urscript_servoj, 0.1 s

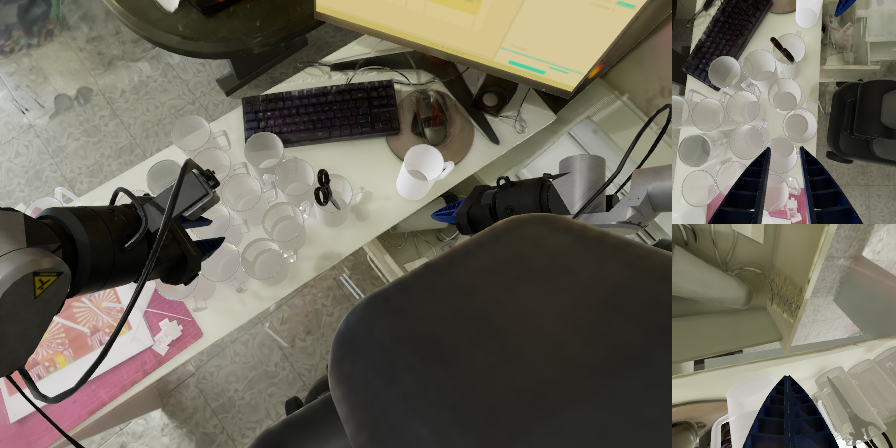R joints -1 -88 55 -115 139 1 -52, 241 -272 46, 39 46 -80, -35 87 34, 0. L joints -61 78 -37 -120 -76 -75 -66, 340 124 313, 8 -47 -88, -99 -17 0, 28. Camera 132 32 889, 22 -12 -97, -49 -87 0
servoj([-0.0203, -1.5323, 0.9596, -2.0122, 2.4274, 0.0195, -0.9060]) # right
rq_move(255) # right
servoj([-1.0583, 1.3544, -0.6382, -2.0879, -1.3349, -1.3168, -1.1508]) # left
rq_move(184) # left

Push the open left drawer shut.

servoj([0.0090, -1.3189, 0.8904, -1.9792, 2.5034, -0.1868, -0.7053]) # right
rq_move(185) # left
